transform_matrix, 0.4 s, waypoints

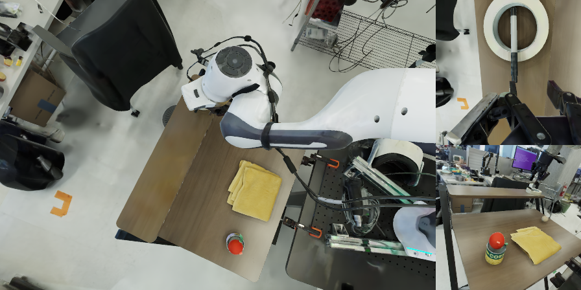R 799 -89 220, 25 -2 -97, -97 2 -25, 47. Camera 643 166 949, 9 -21 -97, -92 -38 0
matrix: -0.024 -0.967 0.253 0.799 -1.000 0.019 -0.020 -0.089 0.014 -0.253 -0.967 0.220; gripper: 0.047

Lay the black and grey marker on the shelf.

matrix: -0.001 -0.967 0.256 0.819 -1.000 0.008 0.024 -0.104 -0.025 -0.256 -0.966 0.216
